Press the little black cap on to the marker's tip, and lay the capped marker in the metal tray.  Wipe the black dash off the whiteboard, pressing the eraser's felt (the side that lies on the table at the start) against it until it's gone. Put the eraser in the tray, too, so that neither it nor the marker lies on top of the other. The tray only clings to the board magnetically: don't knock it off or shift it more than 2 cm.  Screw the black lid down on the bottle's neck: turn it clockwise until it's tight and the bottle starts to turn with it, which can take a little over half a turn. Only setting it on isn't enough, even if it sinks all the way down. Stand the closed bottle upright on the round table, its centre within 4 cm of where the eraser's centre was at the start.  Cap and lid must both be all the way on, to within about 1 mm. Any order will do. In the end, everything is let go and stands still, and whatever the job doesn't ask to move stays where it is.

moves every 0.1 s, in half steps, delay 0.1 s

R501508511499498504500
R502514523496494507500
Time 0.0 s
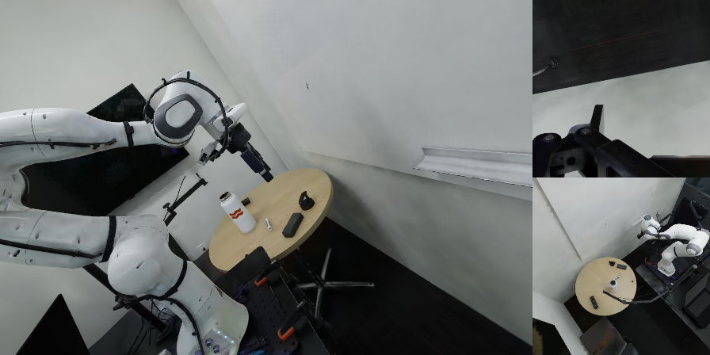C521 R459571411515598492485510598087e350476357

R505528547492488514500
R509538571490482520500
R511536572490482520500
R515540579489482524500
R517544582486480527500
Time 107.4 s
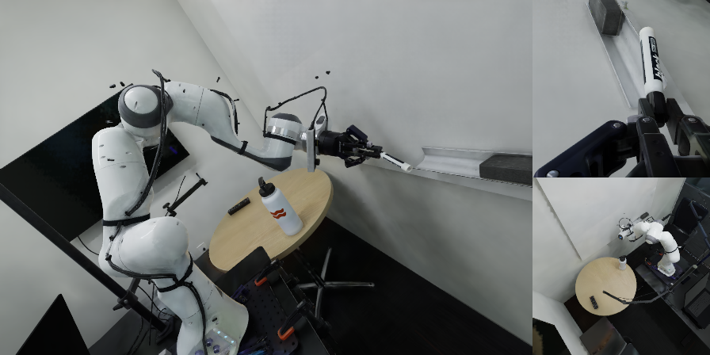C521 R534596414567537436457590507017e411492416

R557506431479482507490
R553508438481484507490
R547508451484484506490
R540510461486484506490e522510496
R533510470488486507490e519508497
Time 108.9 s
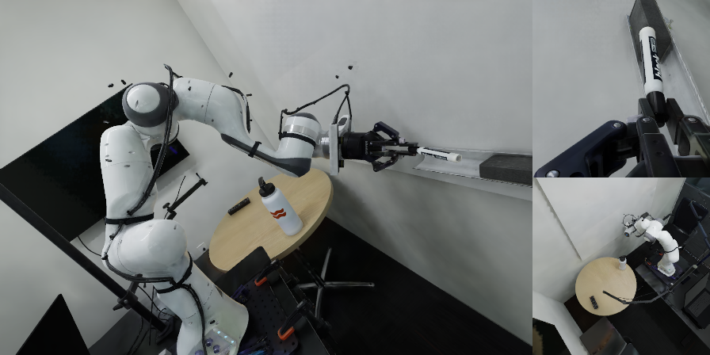C521 R547593395572527436457589488017e417494414

R513514504498490506490
R513514504498490506490
R512514503498492506490
R510510501497494503490
R506508502
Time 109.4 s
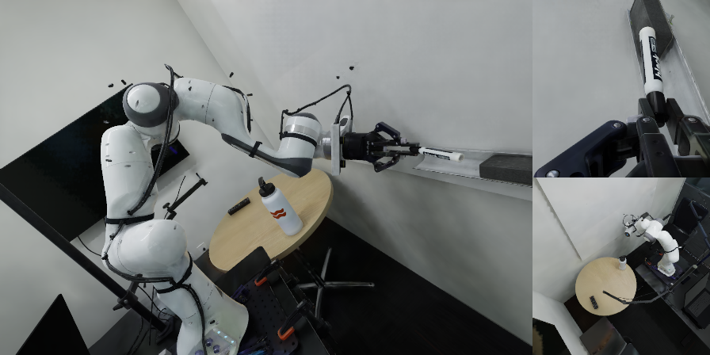C521 R548594395573528438456589487017e417495414

R505504504
R503500503
R503498503
R502496501
hold
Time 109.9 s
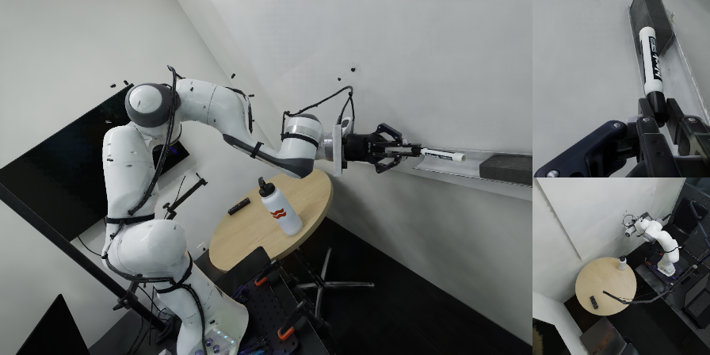C521 R549595395574528439455588485017e418496415

hold
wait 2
R501504502498500506490
R503508503497500510490
R511518505493500519490
R517530507491500526490
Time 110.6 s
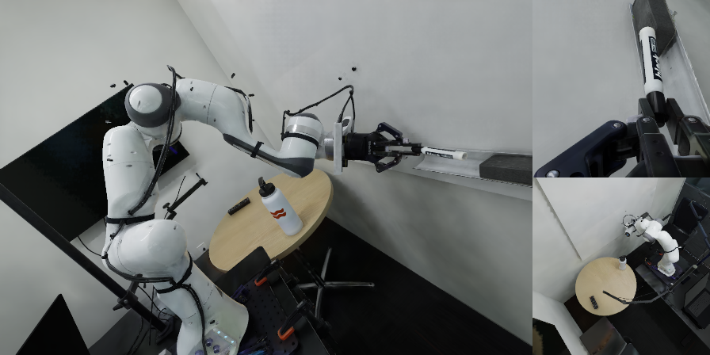C521 R549595396574528439453587483017e418496415

R519540507490502528490
R520544510492502527490
R516540509494502523490
R512538508496502515490
R507534506499504512490
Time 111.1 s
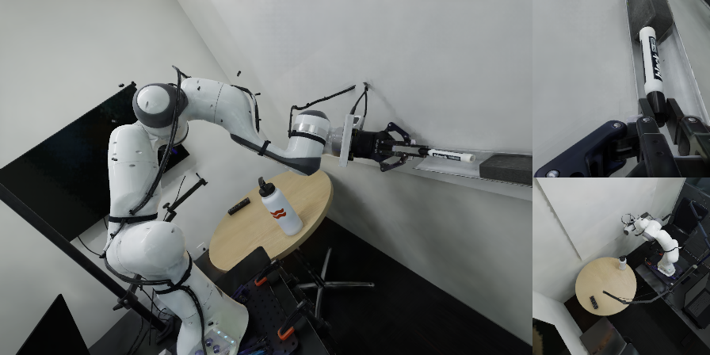C521 R553600397570535438441577477017e422498415

R503534505500504508490
R501528504500504506490
R501528504501504504490
R499528504503504503490
R497524503503504503490
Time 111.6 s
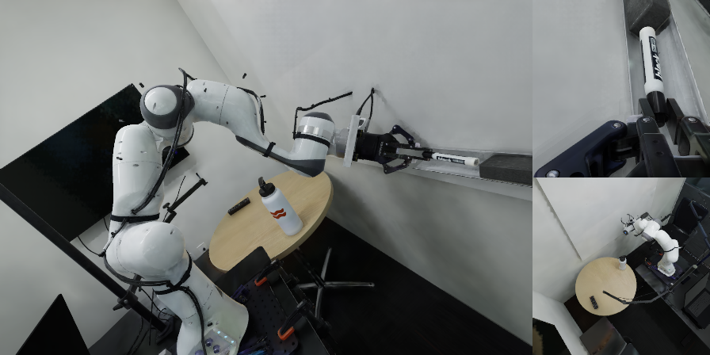C521 R554604397569536438438574475017e424501416

R496522501503504503490
R496518501504506501490
R496516501504506501490
R495514503504506501490
R495512503504506501490
